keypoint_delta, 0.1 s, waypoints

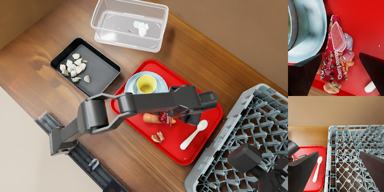R 311 468 -9, 48 64 60, 77 1 -63, 86. L 114 724 161, -6 99 9, 96 9 -27, 79. Camera 762, 1 95 31, 100 -1 0

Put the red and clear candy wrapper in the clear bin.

R500500500 L500511502502501498494499501
